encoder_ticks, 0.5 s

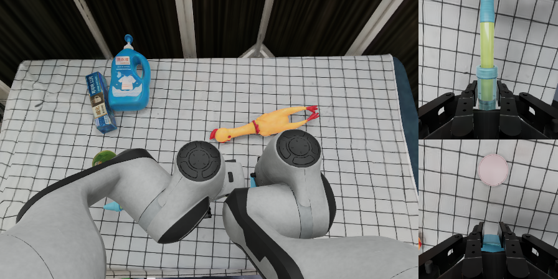R joints -1 -5 12 -157 3 152 46, 388 -175 111, 0 1 -100, -99 -13 0, 22. L joints 8 4 -44 -146 6 149 -3, 366 -21 113, 0 0 -100, -99 -12 0, 26. Camera 241 -44 852, 36 2 -93, 2 -100 -1
2040,1989,2185,260,2080,3782,2576,22,2137,2098,1552,387,2116,3744,2013,26

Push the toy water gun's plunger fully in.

2029,1985,2174,259,2080,3774,2552,23,2139,2090,1549,384,2105,3741,2019,0
